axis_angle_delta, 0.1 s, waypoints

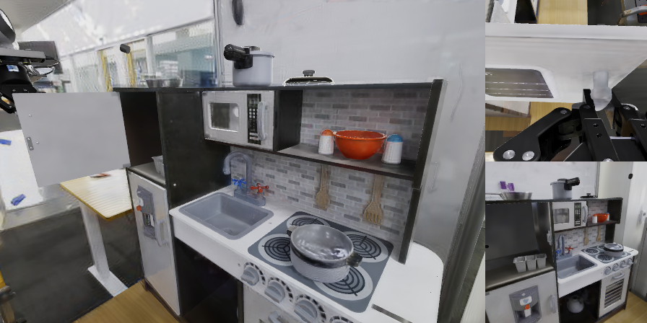R 373 461 285, -2 -56 -83, -100 4 -1, 18. Camera 193 -469 360, 76 59 -29, 61 -79 -1

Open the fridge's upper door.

position: -0.1 0.5 0.1; rotation: -0.11 0.60 -0.79 1.4; gripper: 4.2
